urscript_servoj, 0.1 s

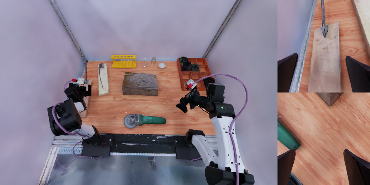R joints -6 44 51 -54 -41 -36, 205 -234 220, 57 59 -57, 72 -70 0, 87. L joints 30 87 25 46 18 23, 363 467 106, 94 19 -27, 10 -95 -30, 87. Camera -116 13 857, 51 2 -86, 2 -100 -2
servoj([-0.1033, 0.7764, 0.8843, -0.9427, -0.7087, -0.6221]) # right
rq_move(0) # right
servoj([0.5194, 1.5189, 0.4304, 0.8106, 0.3095, 0.4059]) # left
rq_move(0) # left

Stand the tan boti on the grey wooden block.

servoj([0.5200, 1.5229, 0.4293, 0.7546, 0.3034, 0.4001]) # left
